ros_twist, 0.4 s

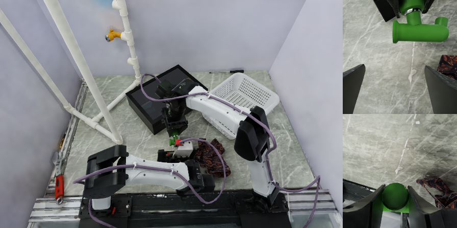R 262 28 135, 8 19 -98, 26 -95 -16, 33. L 166 41 121, 91 19 -37, 12 -97 -21, 88. Camera -141 32 851, 57 0 -82, -2 -100 -2

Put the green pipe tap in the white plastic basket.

right_twist: {linear: {x: 0.077, y: -0.119, z: 0.026}, angular: {x: -0.08, y: -0.11, z: -0.19}}
right_gripper: {position: 0.019}
left_twist: {linear: {x: -0.007, y: 0.013, z: 0.004}, angular: {x: 0.00, y: 0.00, z: 0.00}}
left_gripper: {position: 0.088}
